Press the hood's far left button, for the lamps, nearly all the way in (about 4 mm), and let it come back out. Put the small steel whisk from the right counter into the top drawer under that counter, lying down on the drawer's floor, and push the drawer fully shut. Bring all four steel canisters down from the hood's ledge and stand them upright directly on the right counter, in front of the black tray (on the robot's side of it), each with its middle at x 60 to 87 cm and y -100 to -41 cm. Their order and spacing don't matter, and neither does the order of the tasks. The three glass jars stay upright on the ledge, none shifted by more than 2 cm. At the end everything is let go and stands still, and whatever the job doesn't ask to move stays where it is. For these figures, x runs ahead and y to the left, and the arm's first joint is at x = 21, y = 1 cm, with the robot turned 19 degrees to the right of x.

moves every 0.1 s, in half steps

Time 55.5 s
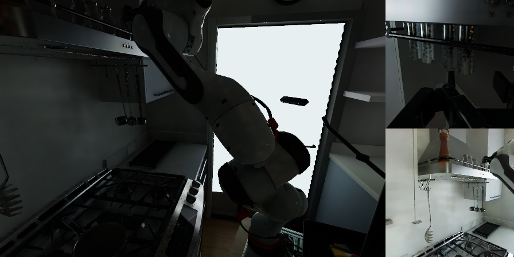C517 R441459438431500573427501431053e538558352

hold
R484500521
R467500543
R456498557
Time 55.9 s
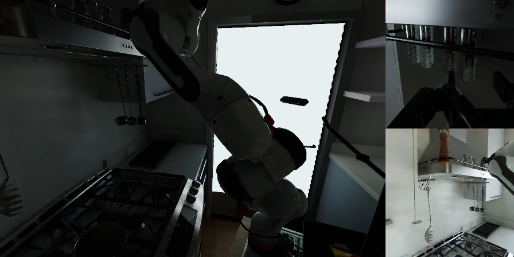C517 R438460444431501573427500431053e537556354

R456496550
R465498528
R474498521
R487498513500500500460
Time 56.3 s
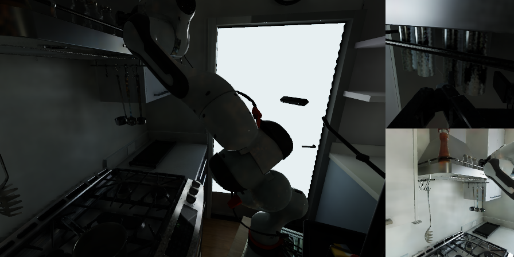C517 R431460450431500573427500431051e533554360

R494498506500500500460
R498498499500500500460
R500500500500500500461
R500500500500500500469
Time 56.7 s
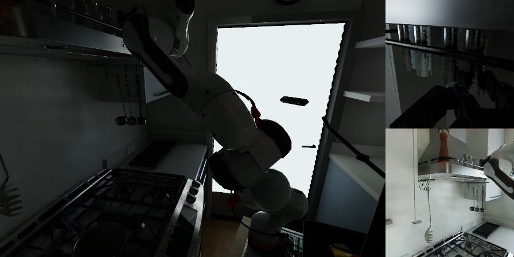C517 R431459450431500573427500431031e533554361

R500500500500500500470
R500500500500500500470
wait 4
R500486500
R500470500
R499442502
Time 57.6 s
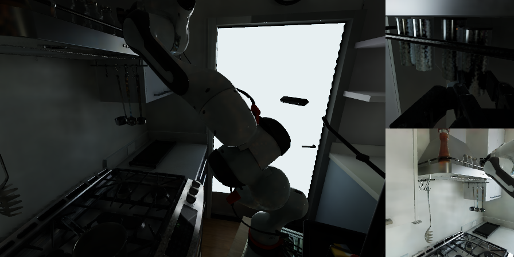C517 R431456450431500573427500431031e533552364

R498426503
R499448502
R497482501
R493506496
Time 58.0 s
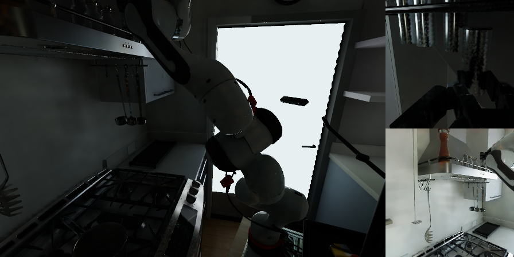C517 R431448450431500573427500431031e531548373

R496504495
hold
hold
hold
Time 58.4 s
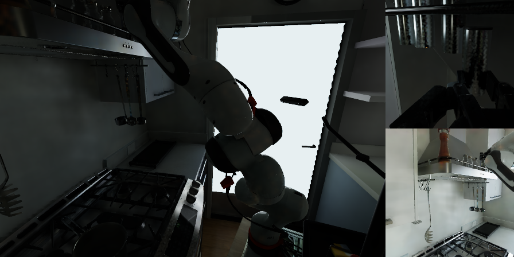C517 R431448450431500573427500431031e532548373

hold
R526494500
R555486500
R573492505
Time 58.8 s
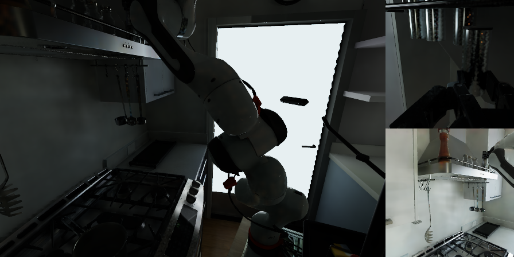C517 R438446451432500573427500432031e534548370

R571506512
R559512519
R550524525500496500490
R541538532500492500490
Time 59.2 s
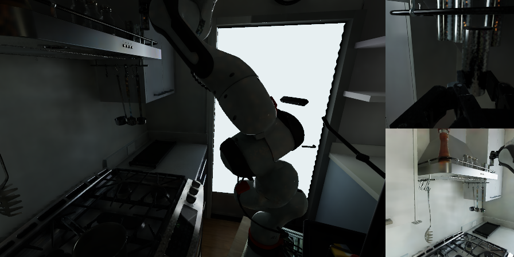C517 R450449455430500572428500430031e542548364

R538542537500492500490
R527544536502488501490
R516550534500484500490
R513556539502482501490
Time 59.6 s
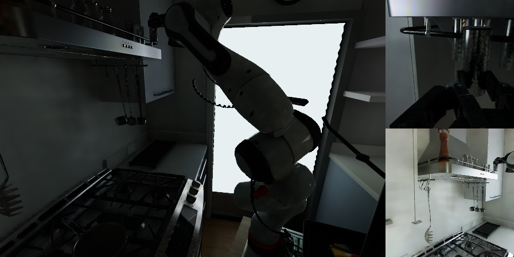C517 R455459463424500565435500424031e551547360

R514554540502484501490
R514552538502484501490
R513554539500486500490
R512552541500486500490
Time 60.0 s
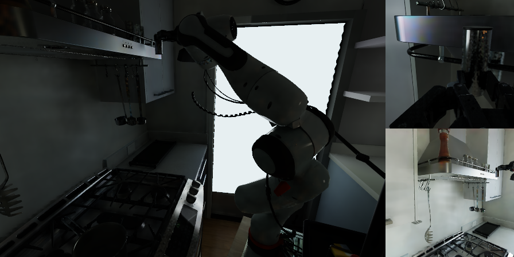C517 R458470472418500557443500418031e561545362

R511552538500484500490
R511550538502484501490
R513550539502484501490
R513550539502486501490
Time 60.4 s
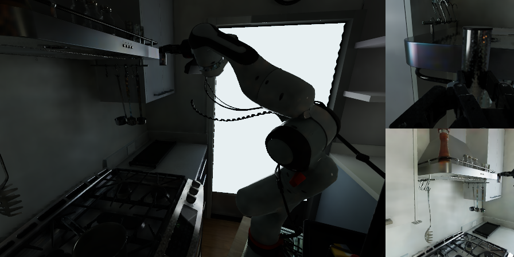C517 R460482481413500549451500413031e570542367

R514550538500486500490
R514550538500484500490
R511550538502484501490
R510550540501484503490
